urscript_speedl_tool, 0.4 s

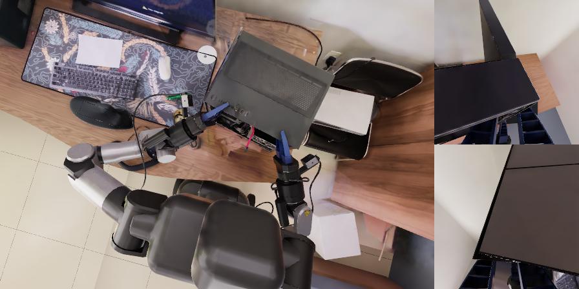R 207 705 73, -22 -30 93, -7 95 29, 27. L 33 705 164, 82 -37 43, -33 -93 -18, 23. Camera 1076, 0 100 6, 100 0 0

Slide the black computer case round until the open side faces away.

speedl(in_tool([0.011, -0.014, 0.010, 0.00, 0.00, 0.00]), a=5) # right
rq_move(255) # right
speedl(in_tool([-0.002, 0.016, 0.015, 0.00, 0.00, 0.00]), a=5) # left
rq_move(255) # left
